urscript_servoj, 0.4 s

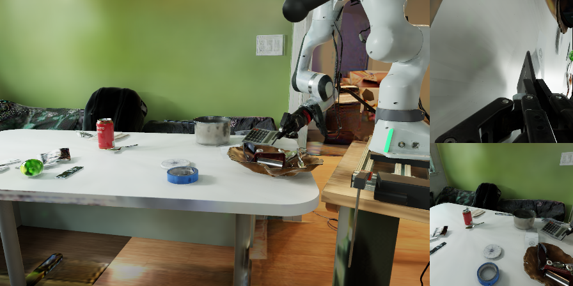R joints -33 33 -5 -137 76 112 -80, 404 -76 53, 40 79 -46, 23 40 89, 9. Camera -30 1141 352, 51 -83 -25, -85 -52 0
servoj([-0.5814, 0.5790, -0.0893, -2.3863, 1.3315, 1.9503, -1.3935])
rq_move(230)

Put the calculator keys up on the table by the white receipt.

servoj([-0.5777, 0.5863, -0.0825, -2.3888, 1.3467, 1.9605, -1.4237])
rq_move(255)
